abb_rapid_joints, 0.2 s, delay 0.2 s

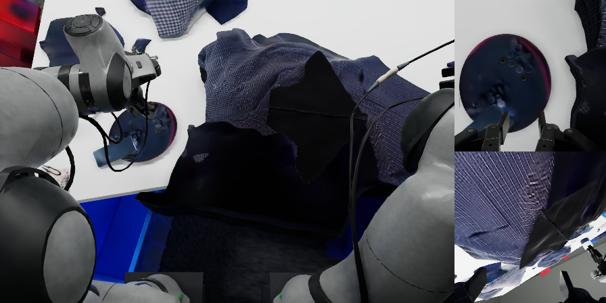R joints -9 31 -54 -86 62 66 75, 501 -503 349, 25 74 -63, -73 57 38, 90. L joints -6 -3 13 -137 0 138 27, 504 267 181, 8 -1 -100, -35 -94 -2, 41. Camera 67 7 877, 42 1 -91, 0 -100 -1
T_ROB_R: MoveAbsJ [-9.0,30.8,-54.4,-86.4,61.6,66.4,75.1], vmax, fine, tool0;
T_ROB_R: g_MoveTo 89.6;
T_ROB_L: MoveAbsJ [-6.4,-2.6,13.1,-137.2,0.1,138.5,26.9], vmax, fine, tool0;
T_ROB_L: g_MoveTo 40.8;

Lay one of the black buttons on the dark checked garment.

T_ROB_R: MoveAbsJ [-10.0,31.6,-53.4,-85.3,61.3,66.0,73.1], vmax, fine, tool0;
T_ROB_L: MoveAbsJ [-6.2,17.8,12.1,-127.1,-5.3,143.7,33.7], vmax, fine, tool0;
T_ROB_L: g_MoveTo 33.3;
